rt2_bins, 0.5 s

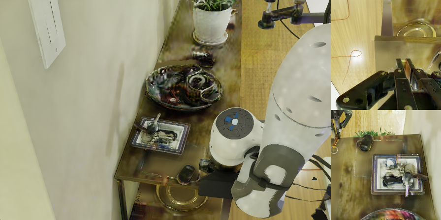R 408 -193 39, 0 -43 -90, 100 1 -1, 9. Camera 448 501 803, 13 -77 -62, -99 -17 0

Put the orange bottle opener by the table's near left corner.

0 130 128 120 128 128 128 254
